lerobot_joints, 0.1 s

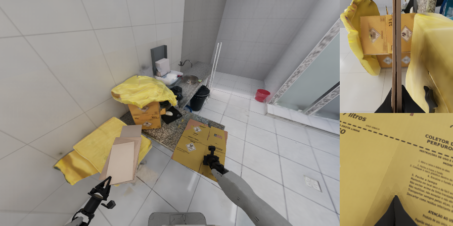R joints 9 -34 28 102 -53 -25 -40, 492 -234 21, 70 -7 -71, -10 -99 0, 0. L joints -52 59 -6 -101 -48 1 -51, 313 414 131, 94 -34 2, 3 3 -100, 7. Torso joints -262. Base. Camera 155 60 823, 72 0 -70, 0 -100 0
{"right_j1.pos": 8.6, "right_j2.pos": -33.7, "right_j3.pos": 27.9, "right_j4.pos": 102.1, "right_j5.pos": -52.9, "right_j6.pos": -24.5, "right_j7.pos": -39.6, "right_grip.pos": 0, "left_j1.pos": -51.9, "left_j2.pos": 59.2, "left_j3.pos": -5.8, "left_j4.pos": -100.6, "left_j5.pos": -48.3, "left_j6.pos": 1.4, "left_j7.pos": -51.2, "left_grip.pos": 8, "t1.pos": -261.8, "forward.pos": 0.0, "left.pos": 0.0, "turn_left.pos": 0.0}

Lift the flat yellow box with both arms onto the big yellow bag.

{"right_j1.pos": 9.7, "right_j2.pos": -33.0, "right_j3.pos": 26.7, "right_j4.pos": 103.0, "right_j5.pos": -52.9, "right_j6.pos": -26.6, "right_j7.pos": -41.0, "right_grip.pos": 0, "left_j1.pos": -52.7, "left_j2.pos": 58.5, "left_j3.pos": -4.5, "left_j4.pos": -99.4, "left_j5.pos": -47.3, "left_j6.pos": 0.8, "left_j7.pos": -51.8, "left_grip.pos": 0, "t1.pos": -261.8, "forward.pos": 0.0, "left.pos": 0.0, "turn_left.pos": 0.0}
